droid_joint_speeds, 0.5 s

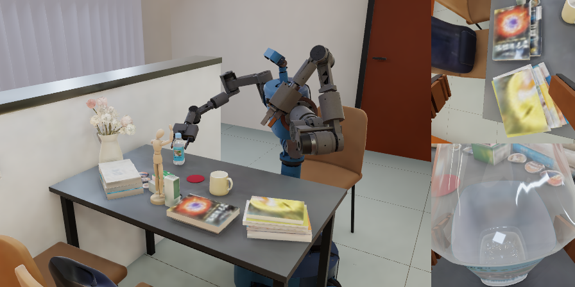R joints -10 48 -66 151 40 -87, 528 -170 93, 32 82 -47, 93 -37 0, 68. L joints -98 9 -115 -126 131 -8, 214 482 413, 57 -1 -82, -53 -77 -36, 68. Camera 542 1773 815, -10 -93 -34, -99 11 0

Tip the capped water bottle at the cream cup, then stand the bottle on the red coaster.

[-0.01, 0.03, 0.02, 0.00, -0.01, 0.00, 0.01, 0.00, 0.00, 0.00, 0.00, 0.00, 0.00, 0.00]
